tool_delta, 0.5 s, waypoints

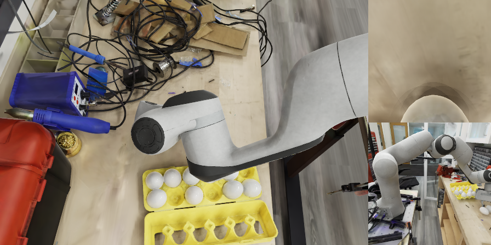R -2 675 352, 22 80 55, -93 1 36, 66. Camera 711, 1 89 45, 100 -1 0

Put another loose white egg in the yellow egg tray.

R510504509500503499501
